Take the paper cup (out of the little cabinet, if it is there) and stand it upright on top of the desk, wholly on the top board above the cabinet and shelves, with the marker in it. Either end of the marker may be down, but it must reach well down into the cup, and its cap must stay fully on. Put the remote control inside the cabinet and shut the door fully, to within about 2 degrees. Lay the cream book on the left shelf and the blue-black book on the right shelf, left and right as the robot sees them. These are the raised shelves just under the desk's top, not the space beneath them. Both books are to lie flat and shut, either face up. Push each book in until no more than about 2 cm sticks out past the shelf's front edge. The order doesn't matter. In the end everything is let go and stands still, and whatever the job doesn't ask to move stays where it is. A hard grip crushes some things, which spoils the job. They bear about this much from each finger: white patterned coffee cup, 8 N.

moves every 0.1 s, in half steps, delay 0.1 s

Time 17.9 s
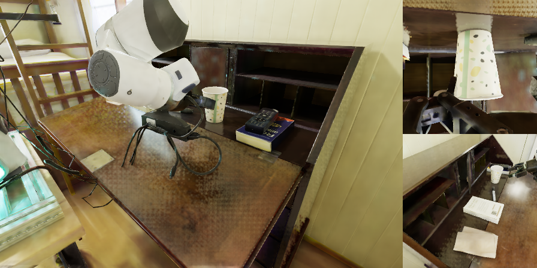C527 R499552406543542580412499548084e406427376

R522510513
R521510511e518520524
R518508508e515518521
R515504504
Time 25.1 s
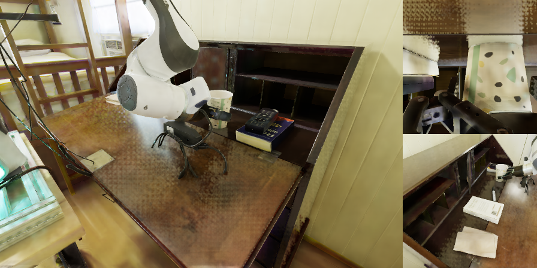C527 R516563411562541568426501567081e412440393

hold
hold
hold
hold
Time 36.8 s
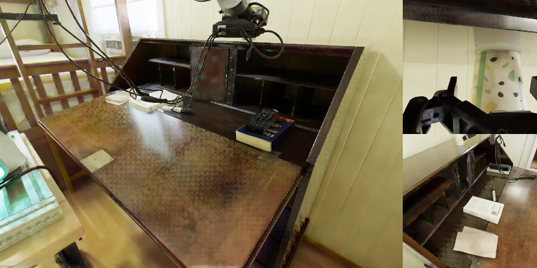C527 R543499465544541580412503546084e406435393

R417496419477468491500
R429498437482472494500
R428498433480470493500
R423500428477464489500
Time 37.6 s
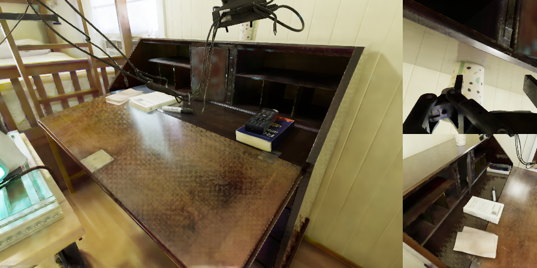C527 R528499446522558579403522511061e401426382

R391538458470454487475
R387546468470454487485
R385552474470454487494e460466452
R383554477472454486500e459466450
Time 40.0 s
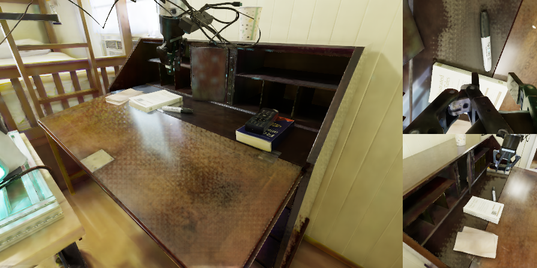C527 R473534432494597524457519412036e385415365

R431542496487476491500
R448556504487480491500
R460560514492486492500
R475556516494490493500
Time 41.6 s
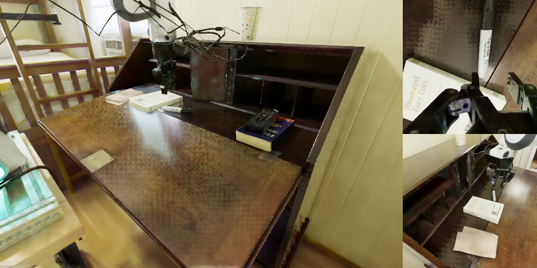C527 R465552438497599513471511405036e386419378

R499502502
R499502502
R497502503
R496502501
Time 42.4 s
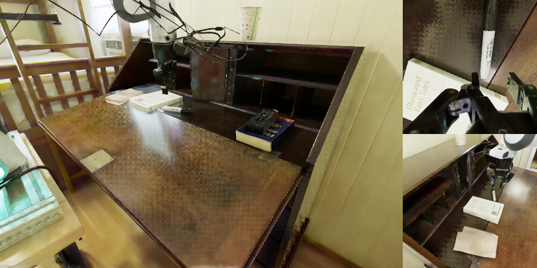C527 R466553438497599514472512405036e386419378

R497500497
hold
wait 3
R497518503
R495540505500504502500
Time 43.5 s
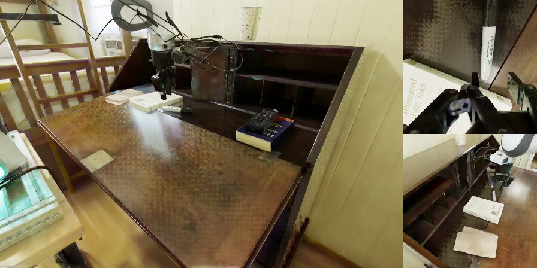C527 R463559439497599515469514406036e387421383

R506554507
R508548508
R511544510
R512542514
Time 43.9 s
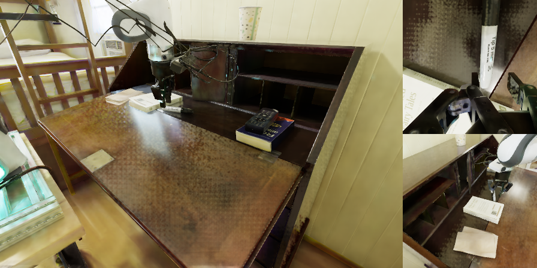C527 R462567439497599514469513406036e388424389

R513532513
R513522513e522516513
R513512511e520510505
R513508509
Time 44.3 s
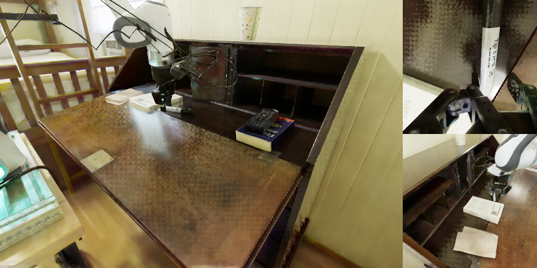C527 R462571440497599514469513406036e390426391

R512504507500500500464
R510504508500498500464
R508504506498498500467
R507504502498498500477
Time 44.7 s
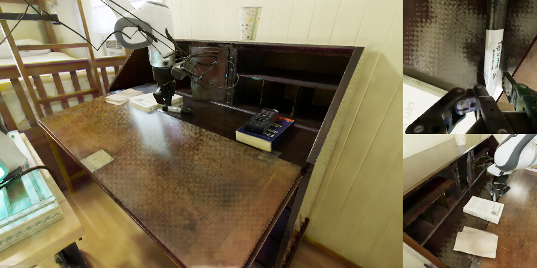C527 R463571441497599515469514406017e391426391

R504506501498500500483
R500506498498500500483
R497506497498500500483
R497504497
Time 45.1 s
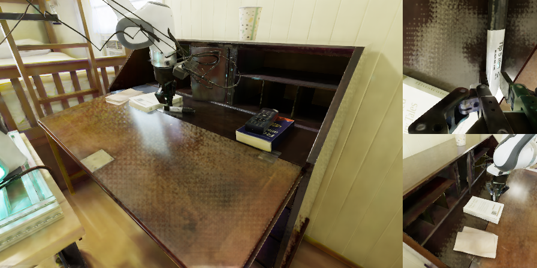C527 R464571441498599515469514406017e391426391

R497504497
R497504497
R497504497
R497482497
R497460497
R492436492
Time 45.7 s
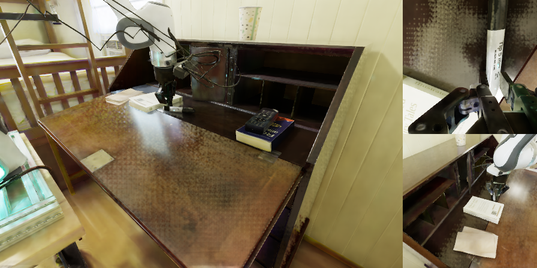C527 R465571441498599513470512405017e391426390

R486410491
R477390489505502503490
R466380486507502504490
R462406487507502504490
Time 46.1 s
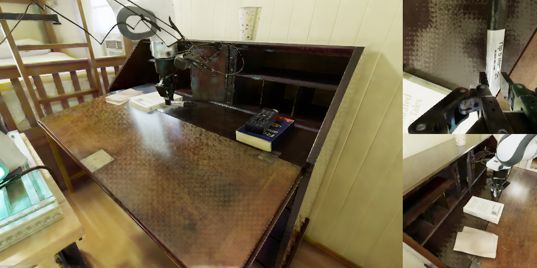C527 R466561439500599511470510405017e389423385

R460436489508502506490
R463464492507502504490
R468480495505502505490
R472484496
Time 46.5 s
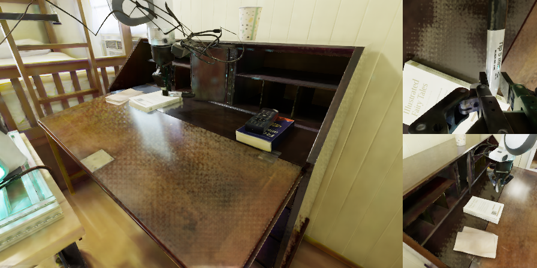C527 R465555438499599512470511405017e387419379

R477484499
R481482498
R485484499
R491488498
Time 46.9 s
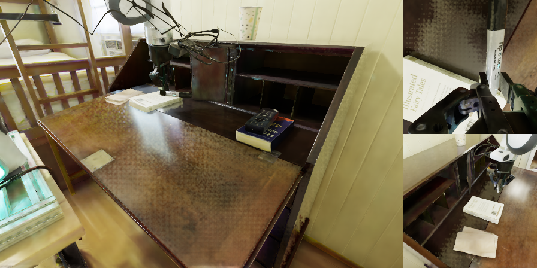C527 R462554438498599513469512406017e386418377

R496494499
hold
R502504501
R504504501
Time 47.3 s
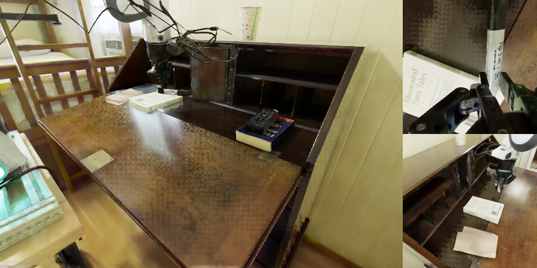C527 R461552438497599515469513406017e385417374

R504504501
R504504501
R504504501
R504504501
R504504501
R504504501
R504502501
R505502503
R505500503
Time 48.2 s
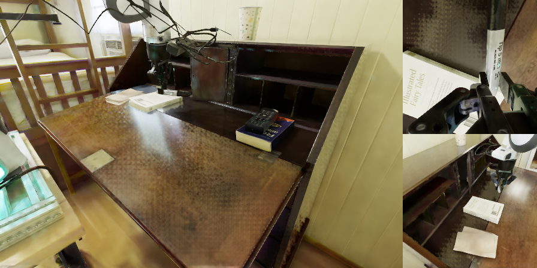C527 R461553438497599514469513406017e385418375

R505498505
R505498503
R505498503
hold
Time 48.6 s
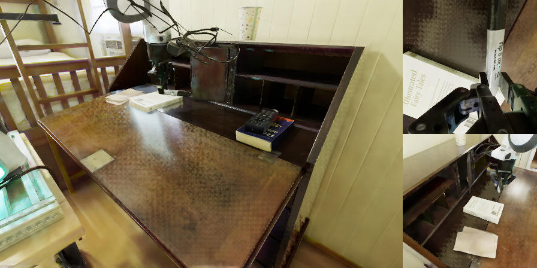C527 R461553438497599514469513406017e385418375

hold
hold
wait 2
R509472502506514507490
R519442504511528512490
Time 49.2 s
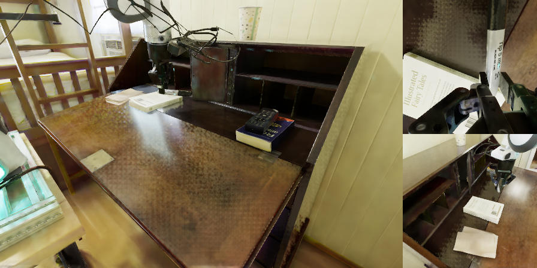C527 R462552438497599514468513406017e385418375

R528414504518538516490
R530396505524544521490
R526388506526546523490
R522386507526546523490
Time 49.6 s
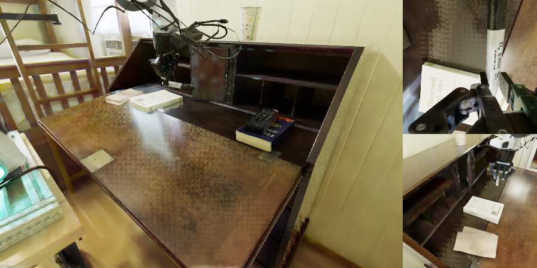C527 R468541439494597522448515416017e385417370

R521390509526546523490
R519392510526546523490
R521394509526546523490
R523394509526546523490
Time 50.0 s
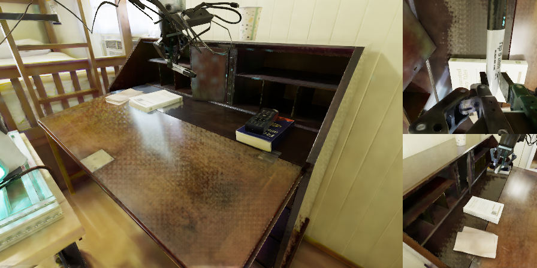C527 R473527439492594532430518430017e384415364

R523394511526546523490
R523394511526546523490
R523394511526546523490
R523394511526546523490
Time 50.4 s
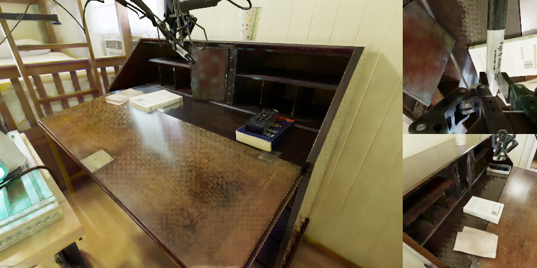C527 R478512440492590544414516451017e383414358

R525394508526546523490
R525394508526546523490
R529394509528544522490
R531396511528544520490
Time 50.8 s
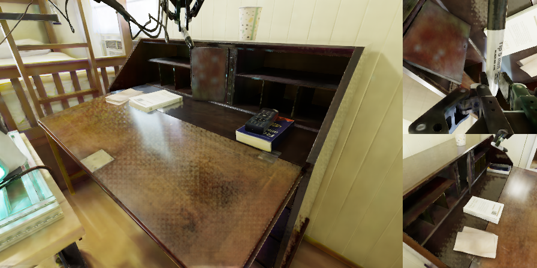C527 R483497441496584555404512476017e382414354

R541398517531540517490
R551400523532538515490
R567402529533536510490
R581406536534534506490
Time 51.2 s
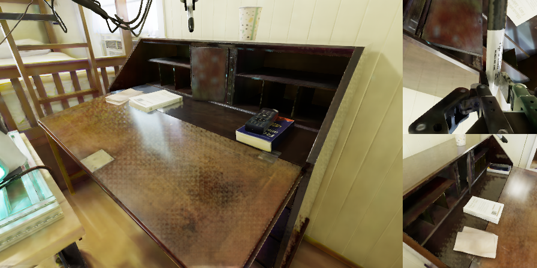C527 R491480444503573568400504500017e381414352

R601410543535532500490
R618416552536530495490
R629422557535530493490
R636426562536528489490
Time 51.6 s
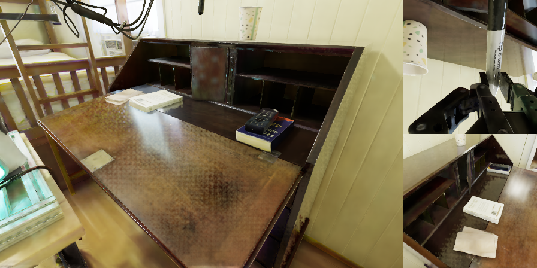C527 R502467449511561579401501514017e383414356

R643428562536526485490
R647428561535526483490
R649428556533526482490
R649428556533528482490
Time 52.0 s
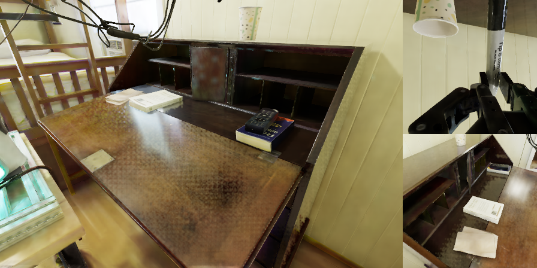C527 R521452459525540588404499528017e391418369

R637440555527524485490
R623454557521522487490
R598472546516516488490
R587488553510514489490
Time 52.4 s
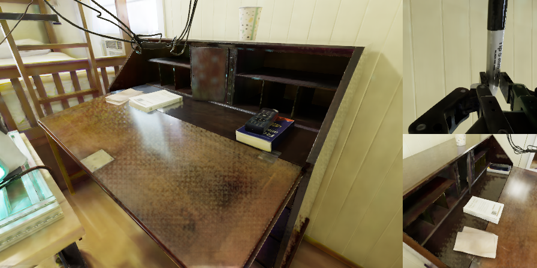C527 R534444467534528590407498536017e397423379

R582498558508512492490
R575514562507510494490
R568528562503510497490
R556546546503510497490
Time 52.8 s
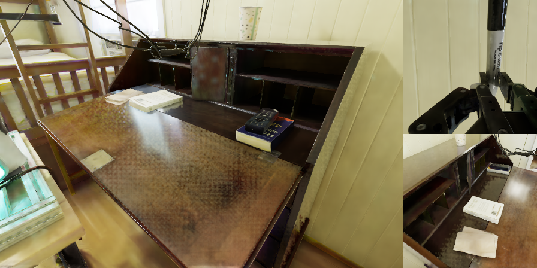C527 R542445477536524590407499538017e404431387

R548556529501508498490
R537566509503508497490
R532570494503508495490
R525570486502508493490
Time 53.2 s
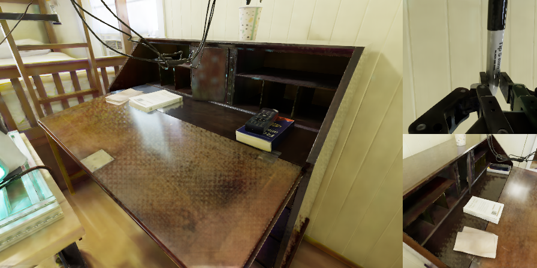C527 R546454482537525590408498538017e408436391

R518574481502506493490e510502491
R514554480502506493490e507498488
R511550479502506493490
R509544479502506493490
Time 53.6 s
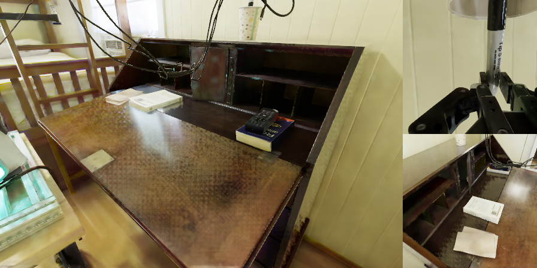C527 R547463482537524590408498538017e410437392

R507546480503508495490
R506536482501508496490
R506534482501506496490
R508530482501506494490
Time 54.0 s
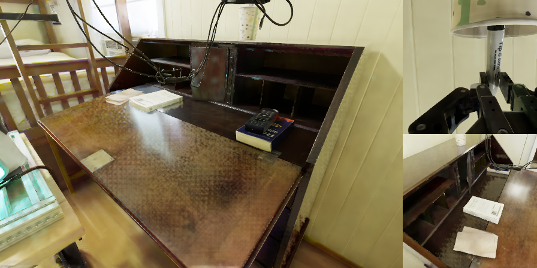C527 R547468482537524590408498539017e410437392

R508530482501506494490
R508530482501506496490
R508530484501506496490
R508528484503506495490
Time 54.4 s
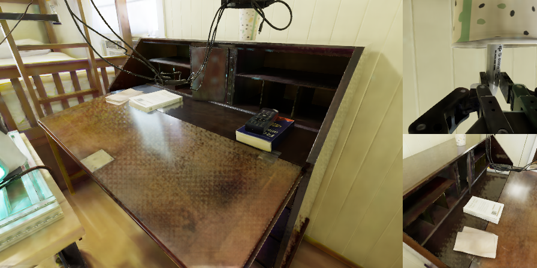C527 R547472481537524590408498539017e410438392

R508528484503506495490
R508522484501506496490
R508518484501506494490
R508512484501506494490
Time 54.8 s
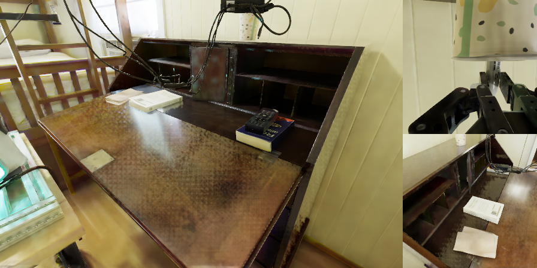C527 R547474481537524590408498539017e411438392

R508510484501506494490
R508510484501506496490
R508510484501506496490
R507508486501506496490
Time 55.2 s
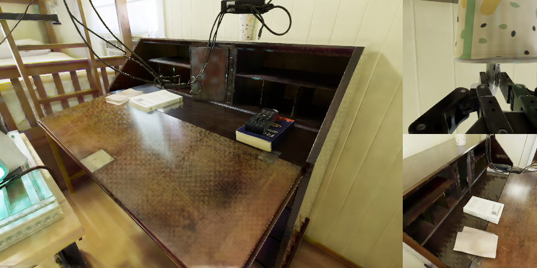C527 R547474481538523589408499539017e411438392

R504504491
R499498494
R497496497
R496494499
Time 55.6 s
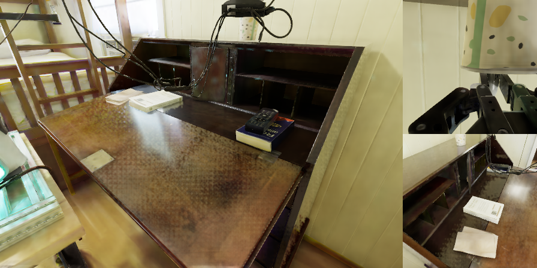C527 R548476479541523589409501542017e411438392

R496494499
R498496499
hold
hold
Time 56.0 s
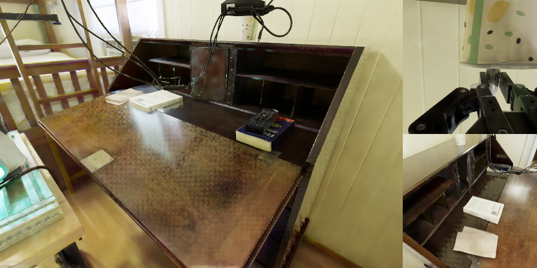C527 R548475479541522589409500542017e410437391

hold
hold
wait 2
R500500502500498500528
R500500502500498500528
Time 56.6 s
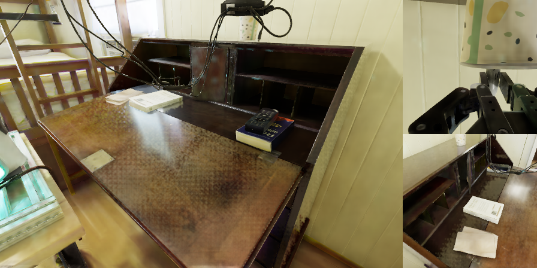C527 R548475479541522589409500542017e410437391

R500500502500498500528
R500500502500498500519
R500500502500498500510
hold
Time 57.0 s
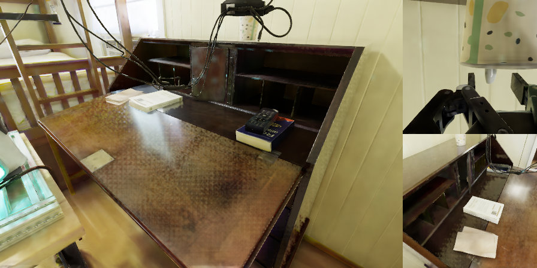C527 R548475479541522589409500542046e410437391

hold
hold
hold
hold
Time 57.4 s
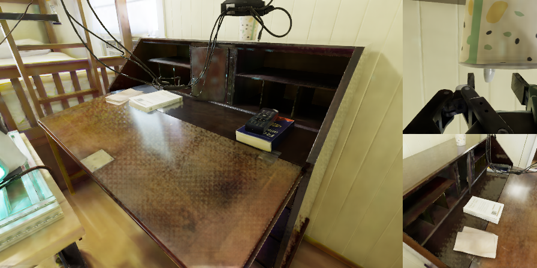C527 R547475479540522589409500541046e410437391

hold
hold
hold
R490490476
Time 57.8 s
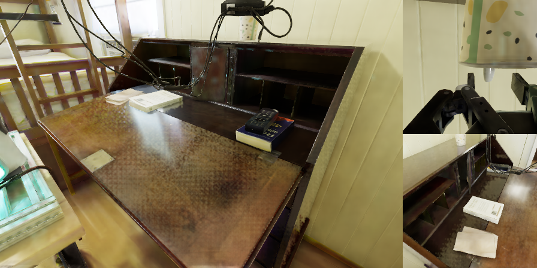C527 R548475479540522589409500541046e410436390

R478478452
R470472437
R455470418495502503500
R445476408490502509500
R440482416490502509500
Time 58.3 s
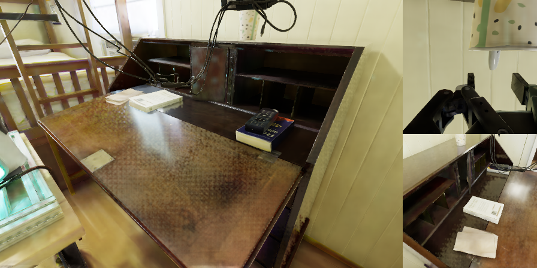C527 R547471471541523588409502542046e408433387

R436496415483506516500
R432508414479508522500
R437516419477510524500
R435518417473514525500
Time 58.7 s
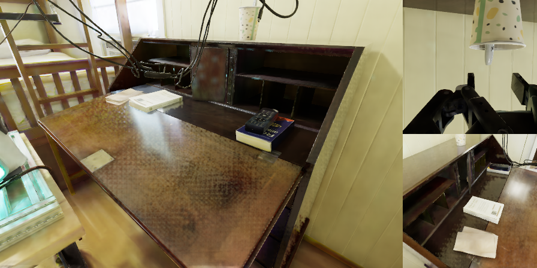C527 R541470459540533585409502542046e402426380

R432524414469516526500
R437522429473514523500
R426524440471514526517
R415532447467516526517
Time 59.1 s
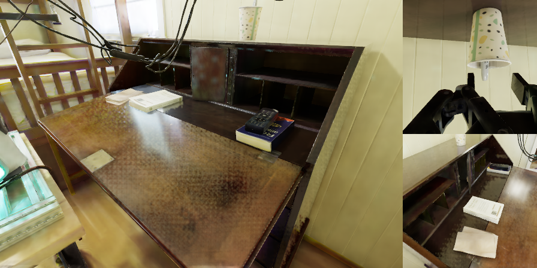C527 R533473447539553575411500546048e394420373

R429526462477516522514
R421526480478516520500
R413532488476516520500
R418534493476514520500
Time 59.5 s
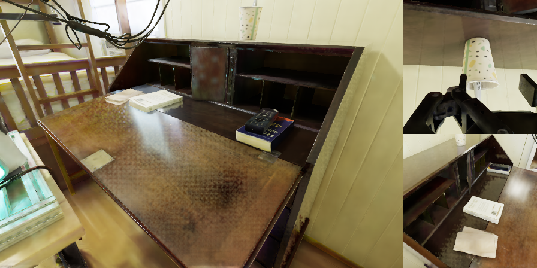C527 R525477444537567565414499551062e389417367

R412532503476514520500
R409532508476516520500
R412532509478516518500
R407532514478514518500
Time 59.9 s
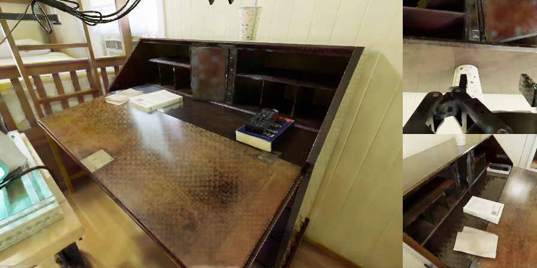C527 R514482444533580551417499555062e385415363

R402536513476514520500
R408532510478514520500
R409534516481518517500
R411536522483522516500
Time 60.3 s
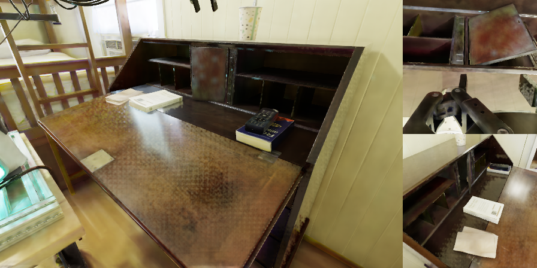C527 R502488447528588537420501560062e383414361

R426530518489520513500
R430530527494526508500
R436534534497532503500
R440536548503540497500
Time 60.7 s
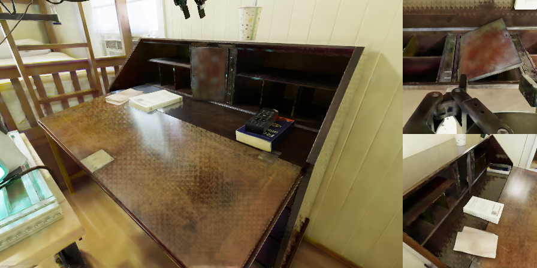C527 R492493451527592527426502567062e381414361

R447538560512546489500
R458542566517546486500
R468546565519544483500
R490558562516534488500
